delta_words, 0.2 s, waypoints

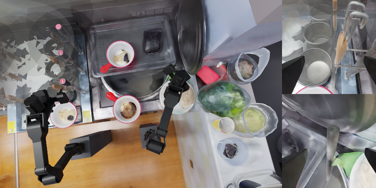R 225 932 283, 30 64 71, 65 40 -64, 85. L -491 865 151, -15 64 75, 98 0 19, 85. Camera 1146, 0 99 16, 100 0 0

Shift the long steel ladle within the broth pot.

R left 1 up 1 near 1 tipaway 0 open 1 L right 0 tipaway 0
